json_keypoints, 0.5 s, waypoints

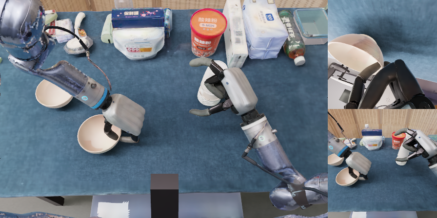R 344 -68 190, 0 100 -1, 82 1 58, 98, tips -34 63 141, -32 155 135, -35 79 81, -47 80 67, -56 85 47. L 275 130 40, -50 35 -79, -16 -94 -32, 3, tips 18 100 108, 41 114 130, 33 87 75, 49 84 63, 61 85 46. Camera -1 0 701, 49 1 -87, 0 -100 -1
{"right": {"points": [344.5, -187.7, 190.5, 295.7, -68.1, 155.9, 392.1, -67.3, 223.9], "thumb": [-33.9, 62.6, 141.2], "index": [-32.2, 155.1, 135.5], "middle": [-34.6, 78.6, 80.8], "ring": [-46.7, 80.4, 67.3], "little": [-55.8, 84.9, 46.9]}, "left": {"points": [334.6, 87.6, 135.0, 272.8, 119.0, 36.5, 276.4, 140.6, 43.7], "thumb": [17.8, 100.0, 108.2], "index": [41.1, 113.6, 130.3], "middle": [33.0, 86.5, 75.3], "ring": [49.1, 84.4, 62.9], "little": [60.8, 85.1, 46.1]}}

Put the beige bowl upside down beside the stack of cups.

{"right": {"points": [344.5, -187.7, 190.5, 293.7, -68.1, 154.5, 394.1, -67.3, 225.3], "thumb": [-33.9, 63.0, 141.1], "index": [-32.3, 154.7, 135.5]}, "left": {"points": [344.0, 88.4, 185.4, 269.5, 106.3, 92.6, 271.2, 125.7, 97.1], "index": [41.1, 113.5, 130.2]}}
